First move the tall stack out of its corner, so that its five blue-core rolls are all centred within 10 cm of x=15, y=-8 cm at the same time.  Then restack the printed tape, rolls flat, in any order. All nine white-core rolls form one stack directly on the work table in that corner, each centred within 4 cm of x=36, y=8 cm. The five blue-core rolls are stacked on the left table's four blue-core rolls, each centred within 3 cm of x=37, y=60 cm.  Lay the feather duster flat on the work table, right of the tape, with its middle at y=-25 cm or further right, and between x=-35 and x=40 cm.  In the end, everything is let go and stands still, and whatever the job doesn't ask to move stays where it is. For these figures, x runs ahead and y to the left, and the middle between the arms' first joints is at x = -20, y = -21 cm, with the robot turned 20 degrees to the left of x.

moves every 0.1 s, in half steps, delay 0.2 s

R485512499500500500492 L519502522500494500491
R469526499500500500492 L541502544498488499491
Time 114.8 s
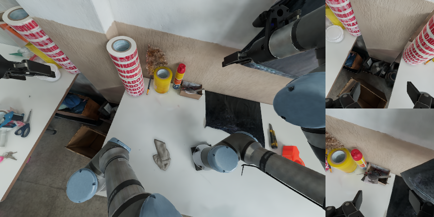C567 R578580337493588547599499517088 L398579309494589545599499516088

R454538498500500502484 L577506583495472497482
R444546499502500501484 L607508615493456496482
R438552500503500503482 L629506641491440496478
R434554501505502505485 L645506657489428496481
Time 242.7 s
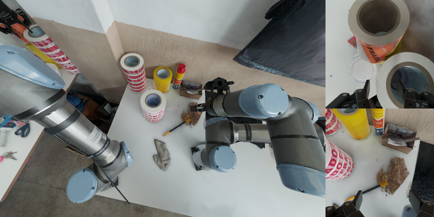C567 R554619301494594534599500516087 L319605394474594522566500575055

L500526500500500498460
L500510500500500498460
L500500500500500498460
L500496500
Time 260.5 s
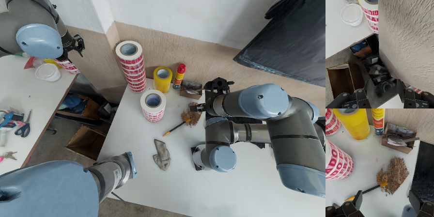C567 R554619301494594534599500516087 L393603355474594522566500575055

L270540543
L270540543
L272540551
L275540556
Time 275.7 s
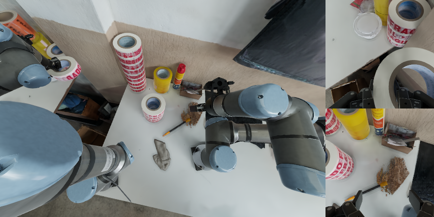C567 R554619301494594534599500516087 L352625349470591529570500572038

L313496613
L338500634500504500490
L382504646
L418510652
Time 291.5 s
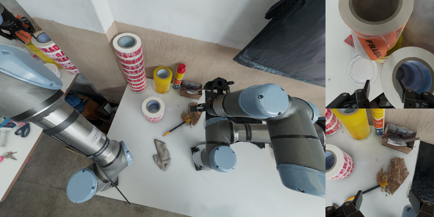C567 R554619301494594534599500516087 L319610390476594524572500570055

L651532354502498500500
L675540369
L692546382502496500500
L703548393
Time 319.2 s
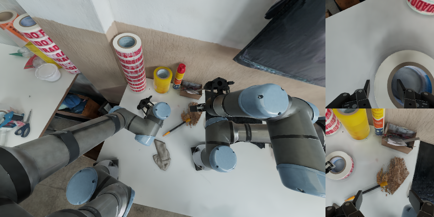C567 R554619301494594534599500516087 L484676306474594522566500576055

L500522500500500500460
L500508500500500500460
L500500500500500500460
L500496500
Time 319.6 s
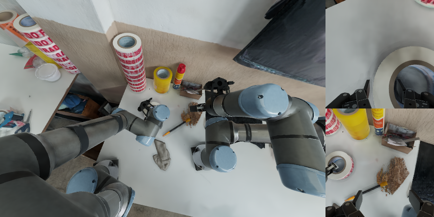C567 R554619301494594534599500516087 L484681306474594522566500576055

L487470505500500500460
L472444511500500500463
L428416527502502500463
L390394540502502500463
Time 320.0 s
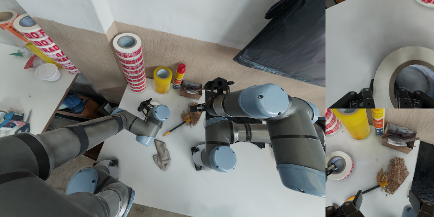C567 R554619301494594534599500516087 L483680306474594522566500576037

L354384550
L328382556
L315382559
L307382561
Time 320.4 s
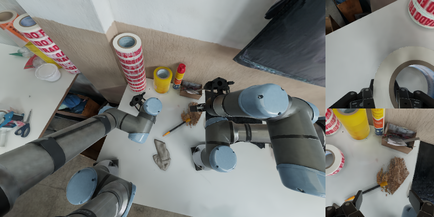C567 R554619301494594534599500516087 L472669310475594522566500575037

L302384560500502500490
L301382562
L299382563500504500490
L299380563
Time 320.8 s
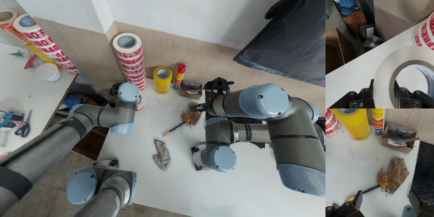C567 R554619301494594534599500516087 L450655317475594522566500575037

L299380563
L299380563502504501490
L299380563
L299380563502504501490
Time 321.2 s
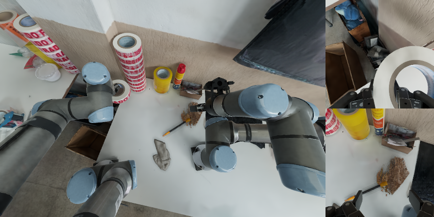C567 R554619301494594534599500516087 L426641325475594522567500574037

L299380563
L299382563500504500490
L297384563
L298384565
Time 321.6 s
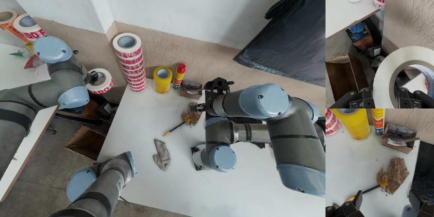C567 R554619301494594534599500516087 L402627333475594523568500573037

L298384565500504500490
L297384563
L299384563
L299384563500504500490
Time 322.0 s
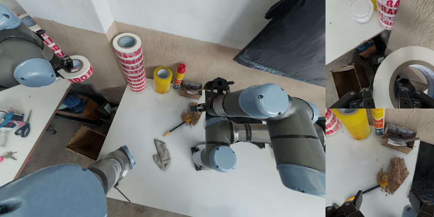C567 R554619301494594534599500516087 L378613341476594524569500572037

L299384563
L297384563
L298388567
L299392571500504500490
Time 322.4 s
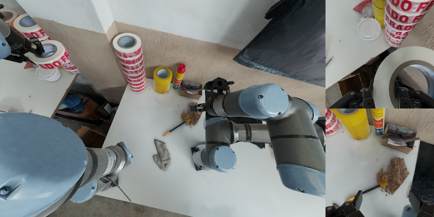C567 R554619301494594534599500516087 L354600348476594524570500571037

L310412591
L322430609
L355456634
L386474654
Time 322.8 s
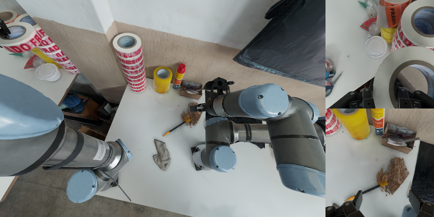C567 R554619301494594534599500516087 L331587357476594524571500570037

L428490658
L464498656
L494506643
L514512630
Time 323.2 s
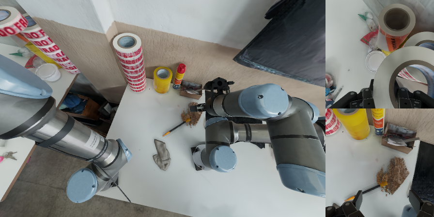C567 R554619301494594534599500516087 L316582374477594524572500570037

L521516610
L526518595
L520514567
L514510544
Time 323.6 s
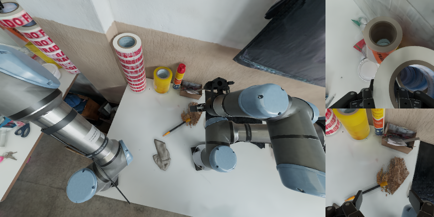C567 R554619301494594534599500516087 L316583390477594524572500570037

L508506525
L503504514
L501502506
L499502504
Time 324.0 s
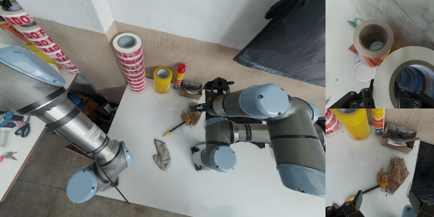C567 R554619301494594534599500516087 L318585396477594524572500570037

hold
hold
hold
hold
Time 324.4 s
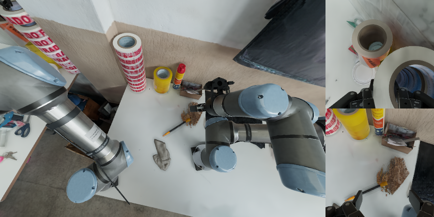C567 R554619301494594534599500516087 L318585397477594524572500570037

hold
L501512498
L501524496
L501530496
L501526496
L501520498
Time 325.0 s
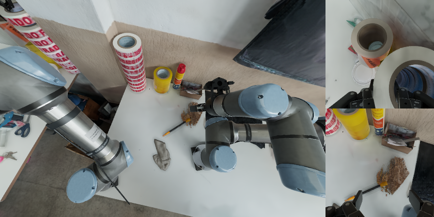C567 R554619301494594534599500516087 L318587397477594524572500570037

L500514498
L500508498500502502518
L500504498500502500518
L500502498500502500518
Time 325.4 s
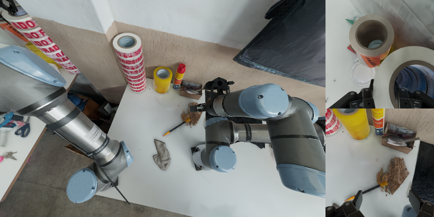C567 R554619301494594534599500516087 L318590397477594524572500570037

L500500498500500500518
L500468498500500500516
L500436498
L500402490
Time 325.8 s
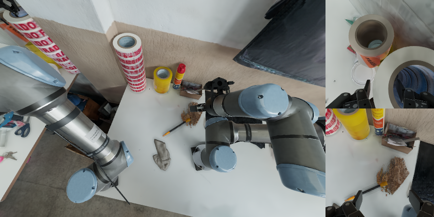C567 R554619301494594534599500516087 L318590397476594524572500569054

L500386482
L501400440500500500507
L500418402500500500507
L501444352500500500520
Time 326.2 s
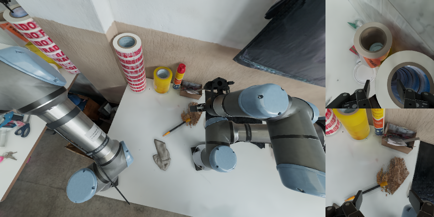C567 R554619301494594534599500516087 L318580396476594524572500569055

L502458313500500500520
L502472321502500500529
L503482337502500500526
L504490386500500500518
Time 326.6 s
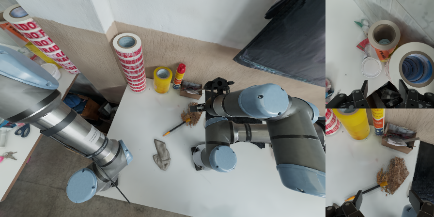C567 R554619301494594534599500516087 L318572381476594524572500569066

L504494427500500500514
L501496461
L501498479
L500498490
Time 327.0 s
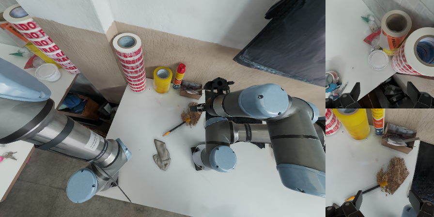C567 R554619301494594534599500516087 L318570366476594524572500569088

L501498496
hold
hold
hold
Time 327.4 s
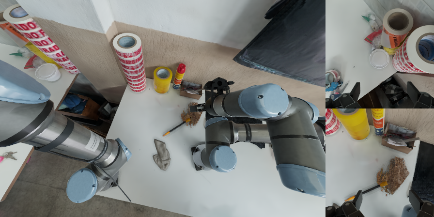C567 R554619301494594534599500516087 L318570364476594524572500569088

hold
hold
hold
hold
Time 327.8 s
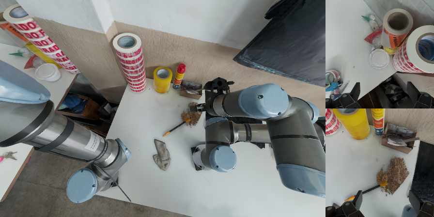C567 R554619301494594534599500516087 L318570364476594524572500569088

hold
hold
hold
hold
